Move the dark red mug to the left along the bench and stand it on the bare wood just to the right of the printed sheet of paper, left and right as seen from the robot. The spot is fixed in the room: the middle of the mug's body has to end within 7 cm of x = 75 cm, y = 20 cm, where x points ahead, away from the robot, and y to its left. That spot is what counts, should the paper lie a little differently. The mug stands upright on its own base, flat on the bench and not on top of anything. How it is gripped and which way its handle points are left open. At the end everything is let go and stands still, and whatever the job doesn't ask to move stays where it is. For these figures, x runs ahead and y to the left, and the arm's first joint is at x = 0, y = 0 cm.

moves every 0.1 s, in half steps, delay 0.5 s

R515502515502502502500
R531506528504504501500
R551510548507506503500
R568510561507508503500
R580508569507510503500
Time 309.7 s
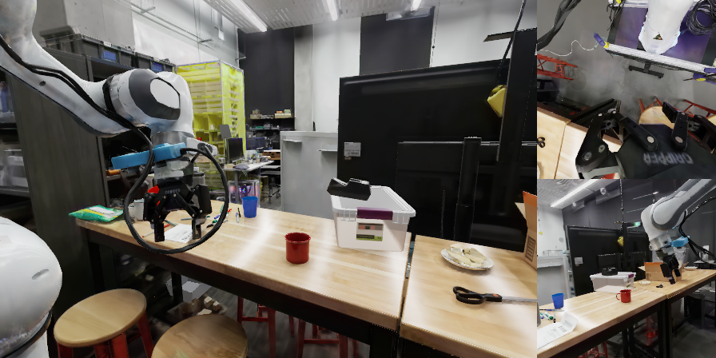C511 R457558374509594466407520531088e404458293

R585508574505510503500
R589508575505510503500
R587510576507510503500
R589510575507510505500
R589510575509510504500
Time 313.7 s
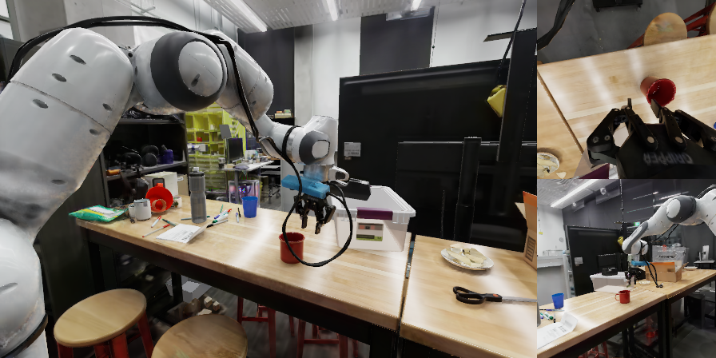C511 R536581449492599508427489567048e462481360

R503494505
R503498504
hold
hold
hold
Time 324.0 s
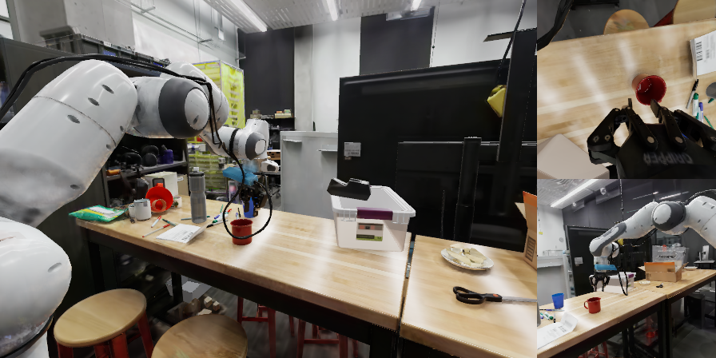C511 R486581493490599509427487567046e449490377

hold
hold
hold
hold
hold
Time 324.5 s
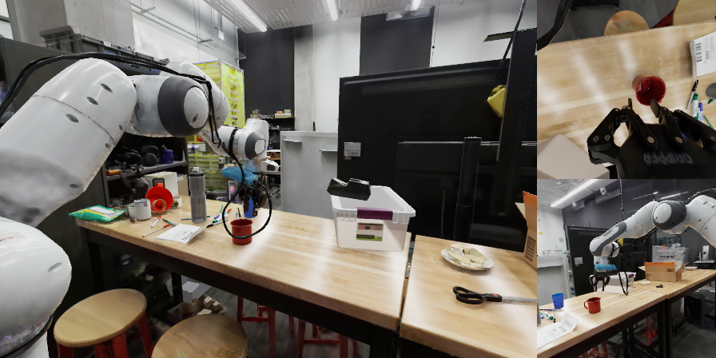C511 R486581492490599508427487567046e449490377

hold
hold
hold
hold
hold
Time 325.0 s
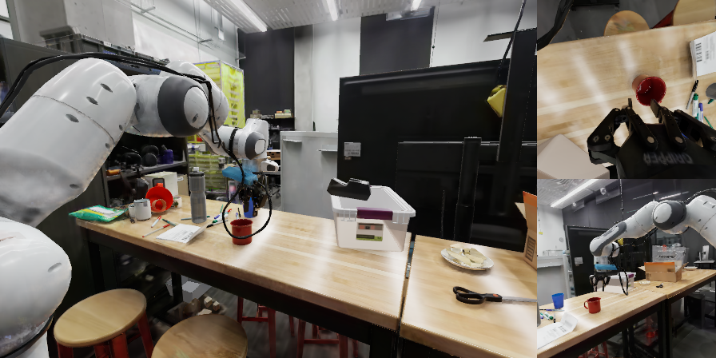C511 R486581492490599508427487567046e449490377

hold
hold
hold
hold
hold
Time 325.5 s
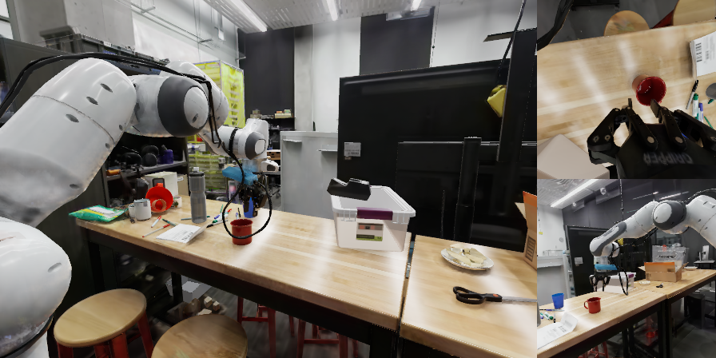C511 R486581492490599508427487567046e449490377

done
